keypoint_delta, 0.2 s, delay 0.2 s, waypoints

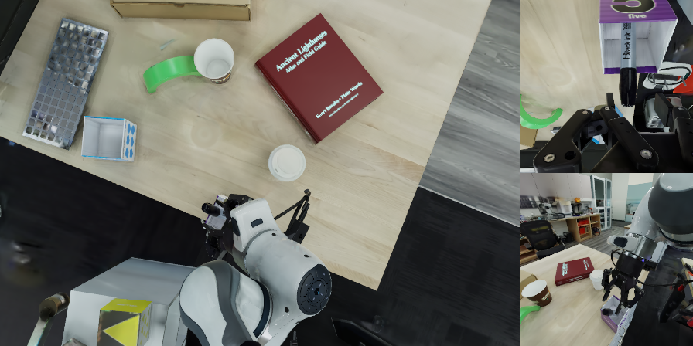R -92 885 -56, -49 83 26, -47 0 -88, 51. Camera 1026, 0 100 4, 100 0 0

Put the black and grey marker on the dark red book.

R487526504511499509498499506
